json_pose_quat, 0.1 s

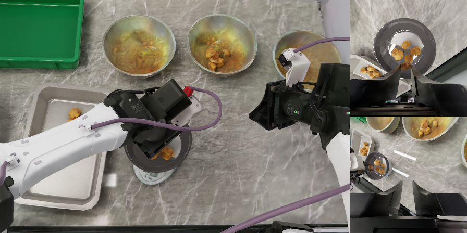R 293 -260 161, 54 48 -69, 38 -87 -31, 29. L 234 -18 94, 19 -25 -95, -79 -62 1, 27. Camera 3 -10 848, 37 -8 -93, -2 -100 8
{"right": {"position": [0.293, -0.260, 0.161], "rotation": [0.217, -0.910, -0.130, -0.329], "gripper": 0.029}, "left": {"position": [0.234, -0.018, 0.094], "rotation": [0.074, 0.888, -0.431, 0.141], "gripper": 0.027}}

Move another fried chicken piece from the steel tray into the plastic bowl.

{"right": {"position": [0.293, -0.259, 0.161], "rotation": [0.217, -0.910, -0.131, -0.329], "gripper": 0.030}, "left": {"position": [0.232, -0.018, 0.077], "rotation": [0.070, 0.892, -0.427, 0.128], "gripper": 0.025}}
